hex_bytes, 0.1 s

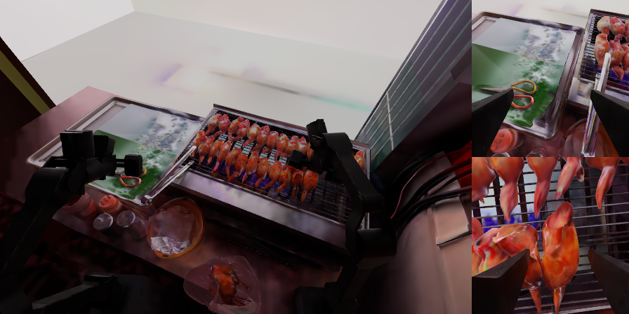R 289 642 444, 16 95 27, 88 -2 -47, 64. L -360 530 418, 5 64 76, 100 1 -7, 86. Camera 914, 0 78 63, 100 0 0

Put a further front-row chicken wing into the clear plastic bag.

7F682D82D7F97FE7FA32A800800800800800800000
